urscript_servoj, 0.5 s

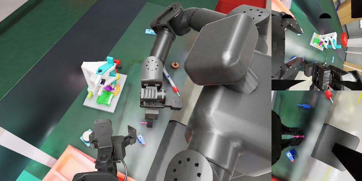R joints -70 -32 106 -120 34 -18 80, 207 -18 13, 1 0 -100, -43 90 0, 12. L joints -58 101 -73 -154 77 31 1, 296 137 191, 40 -58 -71, -82 -57 0, 108. Camera 101 321 886, 25 -46 -85, -88 -47 0
servoj([-1.2192, -0.5549, 1.8433, -2.1017, 0.5893, -0.3090, 1.3926]) # right
rq_move(226) # right
servoj([-1.0140, 1.7583, -1.2673, -2.6808, 1.3465, 0.5455, 0.0157]) # left
rq_move(0) # left

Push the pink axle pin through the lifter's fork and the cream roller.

servoj([-1.2719, -0.5798, 1.7891, -2.1842, 0.4926, -0.2907, 1.4613]) # right
rq_move(255) # right
